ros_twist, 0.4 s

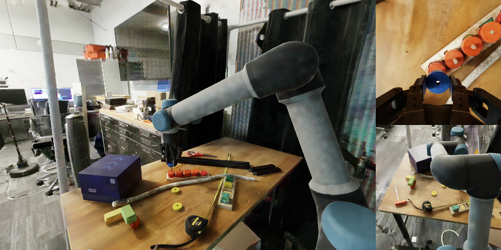R 641 29 90, 0 1 -100, -97 -25 0, 33. Camera 16 471 461, 73 -64 -24, -66 -75 -1

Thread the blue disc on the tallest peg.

twist: {linear: {x: 0.002, y: -0.002, z: -0.009}, angular: {x: 0.00, y: 0.00, z: 0.00}}
gripper: {position: 0.000}
